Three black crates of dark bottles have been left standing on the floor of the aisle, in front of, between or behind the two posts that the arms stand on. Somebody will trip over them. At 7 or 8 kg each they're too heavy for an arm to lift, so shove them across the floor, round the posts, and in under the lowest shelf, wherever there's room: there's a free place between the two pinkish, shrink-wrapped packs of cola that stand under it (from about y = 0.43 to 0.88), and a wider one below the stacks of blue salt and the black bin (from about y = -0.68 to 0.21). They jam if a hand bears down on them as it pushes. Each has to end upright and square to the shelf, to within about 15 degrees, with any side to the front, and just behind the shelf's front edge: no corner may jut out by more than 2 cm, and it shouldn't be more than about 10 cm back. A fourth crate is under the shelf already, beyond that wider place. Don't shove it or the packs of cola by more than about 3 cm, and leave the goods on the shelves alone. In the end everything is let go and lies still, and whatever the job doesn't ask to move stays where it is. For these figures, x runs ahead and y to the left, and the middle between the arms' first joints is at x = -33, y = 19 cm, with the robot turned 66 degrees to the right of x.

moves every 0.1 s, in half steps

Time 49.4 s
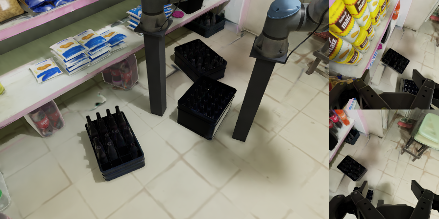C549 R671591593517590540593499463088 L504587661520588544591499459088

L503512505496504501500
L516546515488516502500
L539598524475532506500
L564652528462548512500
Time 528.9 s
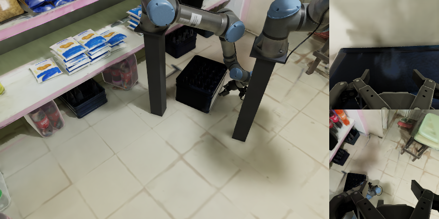C549 R671591593517590540593499463088 L598847596445578532450500414088

L506502499
L492500501
L486498502502500502500
L483496503
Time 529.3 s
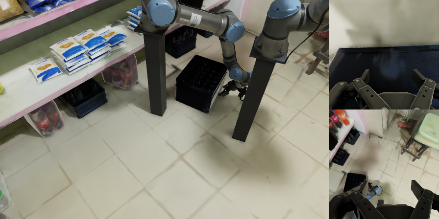C549 R671591593517590540593499463088 L596848595445577532450500414088

L487494506
L485494506
L483494507500502500500
L476496508
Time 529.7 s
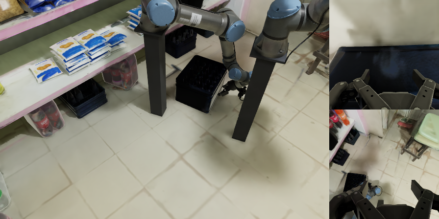C549 R671591593517590540593499463088 L595847595445577532450500414088

L500500500500500500500
L500500500
L517506495
L514500500
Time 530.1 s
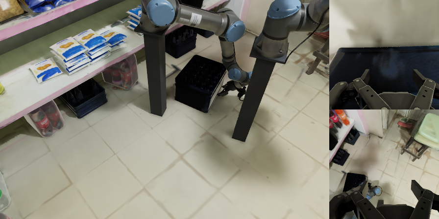C549 R671591593517590540593499463088 L595848595446577532450501414088

L506502499
L507498509
L515498519500500502500
L517496521
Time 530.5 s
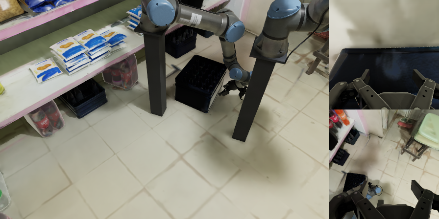C549 R671591593517590540593499463088 L597847597445577532450500414088

L500498512
L487498506
L483496505500502502500
L487494508
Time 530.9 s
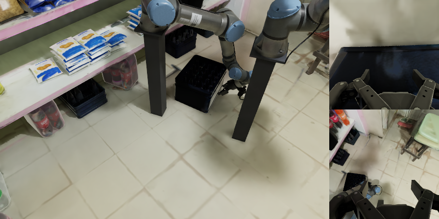C549 R671591593517590540593499463088 L595847598444576532449499414088

L487494508
L485494508500502498500
L478494509
L474496508
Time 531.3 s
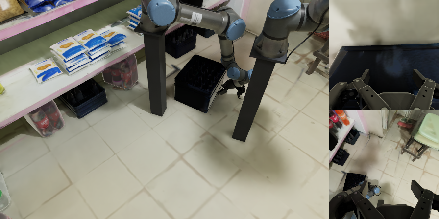C549 R671591593517590540593499463088 L594846598446578533448500414088

L479498507
L500500500500500500500
L500500500
L519502495
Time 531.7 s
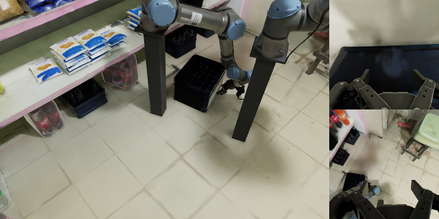C549 R671591593517590540593499463088 L594847598446577533448500414088

L512500500
hold
L494498501502500502500
L488498502
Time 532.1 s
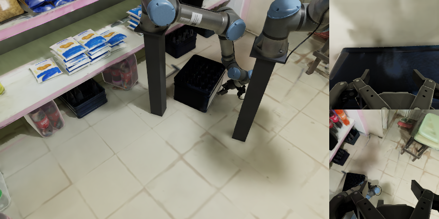C549 R671591593517590540593499463088 L594846598446577533448500414088

L481496505
L481498505500502502500
L485494508
L480494509
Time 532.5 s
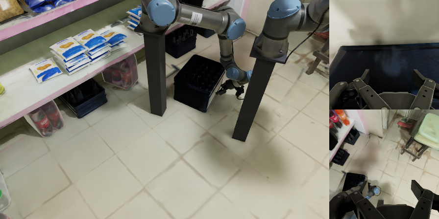C549 R671591593517590540593499463088 L592846598446577534448500415088

L474494510
L474496510
L500500500500500500500
L500500500
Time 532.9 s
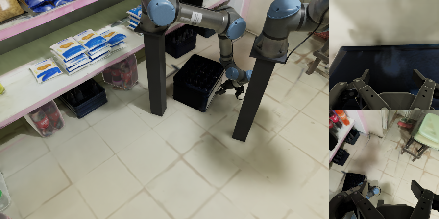C549 R671591593517590540593499463088 L591846598446577534448500415088

L506498503
L510498500
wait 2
L494500501
L488498502500502502500
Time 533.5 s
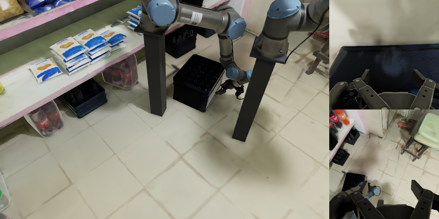C549 R671591593517590540593499463088 L591846598446577534447500415088

L483496505
L487494508
L480494509
L476494510
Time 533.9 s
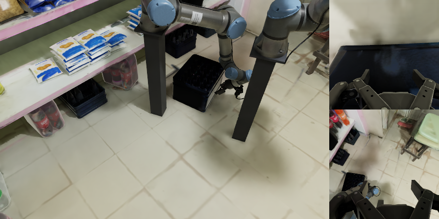C549 R671591593517590540593499463088 L590846598446577534447500415088

L500500500
L500500500
L520508491
L516500499
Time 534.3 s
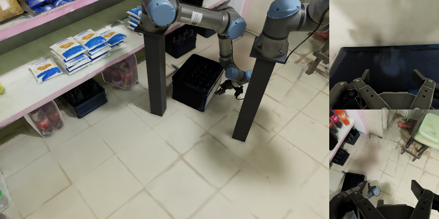C549 R671591593517590540593499463088 L590846598446577534447500415088

L500500500
L487498504
L483496505
L487494508
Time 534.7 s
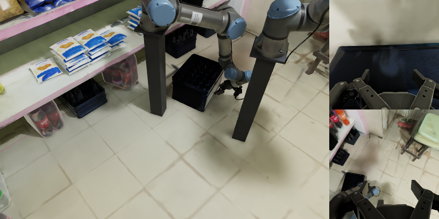C549 R671591593517590540593499463088 L588846598445577534447500415088

L485494506
L487494508500502498500
L480494509
L476494510
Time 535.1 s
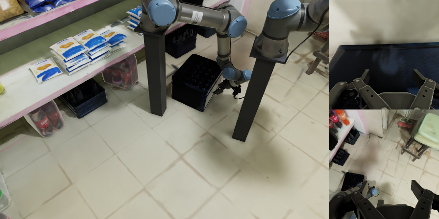C549 R671591593517590540593499463088 L587845598447578534446501416088

L500500500500500500500
L500500500
L501498504
L510498500
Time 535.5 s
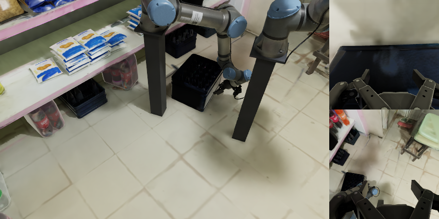C549 R671591593517590540593499463088 L588845598447578534446501416088

hold
L509504507
L516510517502500502500
L517512521
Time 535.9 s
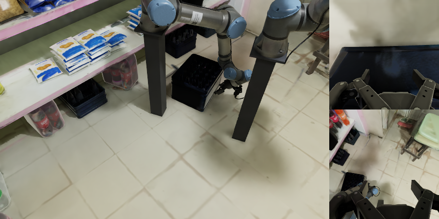C549 R671591593517590540593499463088 L589846599447578534446501416088

L500506514
L489500508500500502500
L481496505
L487494508
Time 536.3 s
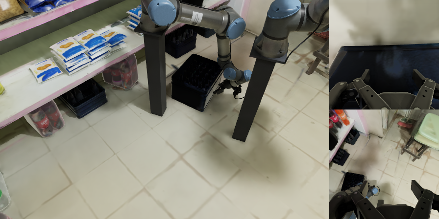C549 R671591593517590540593499463088 L588847600446577535446500416088

L483494507500502500500
L476496510
L500500500500500500500
L500500500
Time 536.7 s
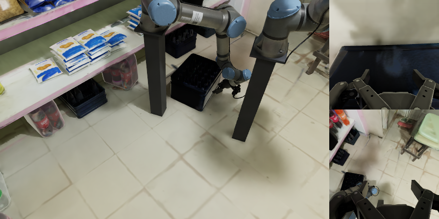C549 R671591593517590540593499463088 L587846601447577535446500416088

L509504493
L519504497
L509502495
L509502497
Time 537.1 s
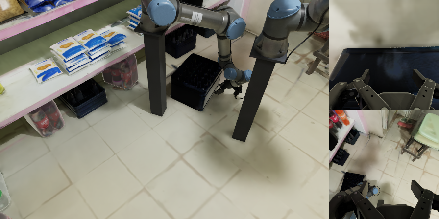C549 R671591593517590540593499463088 L589847600447577535446500416088

L492500501
L485498504500500502500
L481496505500502502500
L485494508
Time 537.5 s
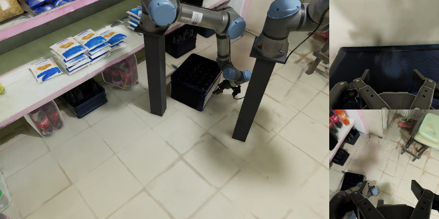C549 R671591593517590540593499463088 L586847600446577535446500416088

L487494508
L485494508500502500500
L480494509
L476494510
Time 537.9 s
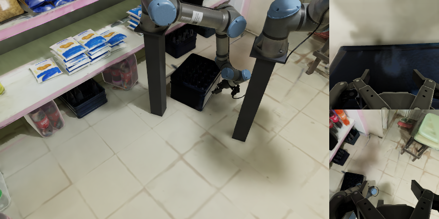C549 R671591593517590540593499463088 L585846601447577535445500417088

L478496509
L500500500500500500500
L500500500
L511504496
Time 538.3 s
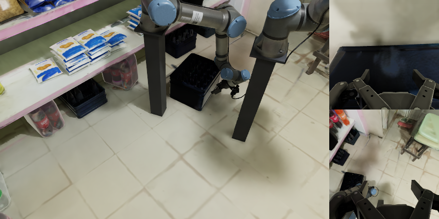C549 R671591593517590540593499463088 L584846600447577535445500417088

L508500499
L509502497
L492500501500500502500
L487498504
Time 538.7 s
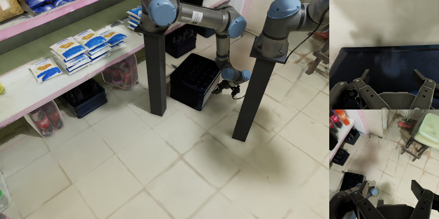C549 R671591593517590540593499463088 L585847600447577535445500417088

L479496505501502504500
L483494507
L483494507
L476494510
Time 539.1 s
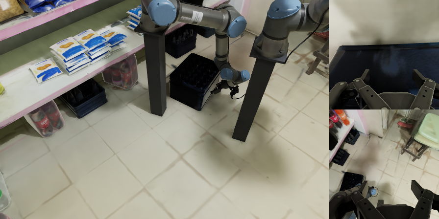C549 R671591593517590540593499463088 L583846600447577536444500417088

L500500500500500500500
L500500500
L513506494
L508502499
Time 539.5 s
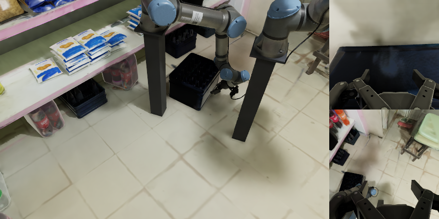C549 R671591593517590540593499463088 L583846600447577536444500417088

L506502499
L507502507
L514506516
L515506519
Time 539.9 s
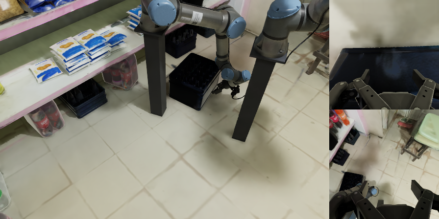C549 R671591593517590540593499463088 L586847601447577536444500417088

L498502512
L487498506
L481496505
L487494508
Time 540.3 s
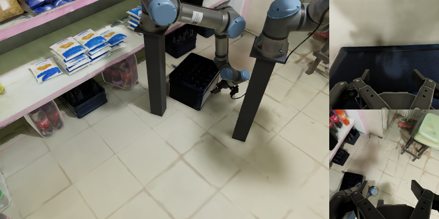C549 R671591593517590540593499463088 L584847602447577536444500417088

L485494508
L484494510
L478494511
L474494510500502502500
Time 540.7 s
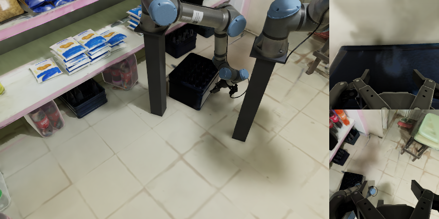C549 R671591593517590540593499463088 L582846603448577536444501417088

L476496508
L477496506
L476498510
L472498510
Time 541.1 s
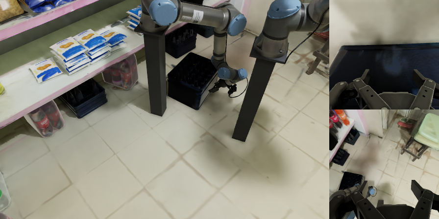C549 R671591593517590540593499463088 L580846603448577536443500418088

L500500500500500500500
L500500500
L515504492
L513500496
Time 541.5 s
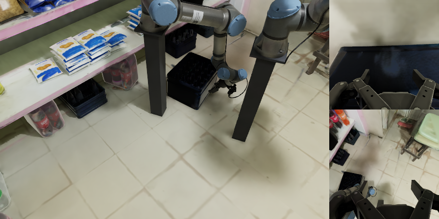C549 R671591593517590540593499463088 L581846603448578536443500418088

L510500500
hold
L493498503500500502500
L487498504501500504500
L481496505
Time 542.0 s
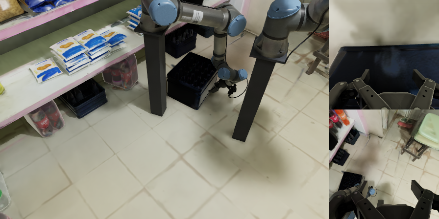C549 R671591593517590540593499463088 L580846603447577536443500418088

L483496507500502502500
L481496507
L482494509
L476492510
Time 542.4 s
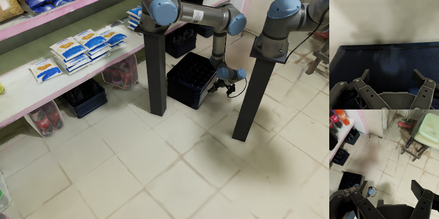C549 R671591593517590540593499463088 L578846603448577536443500418088

L500500500500500500500
L500500500
L524508492
L517504497
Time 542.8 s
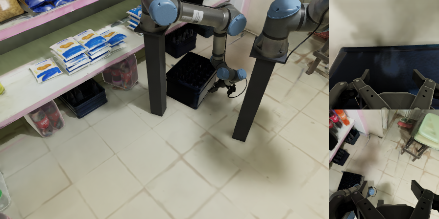C549 R671591593517590540593499463088 L579846603448577536443500418088

L498500500
L485498504502500502500
L481496505
L487494508
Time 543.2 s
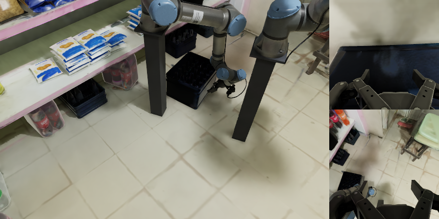C549 R671591593517590540593499463088 L577846603447576537443500418088

L481494507
L486492510
L482492509502502500500
L500500500500500500500
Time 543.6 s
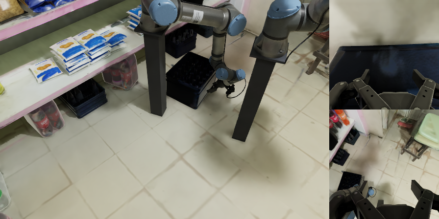C549 R671591593517590540593499463088 L576845603448577537442500418088

L500500500
L526508492
L513506492
L507502497
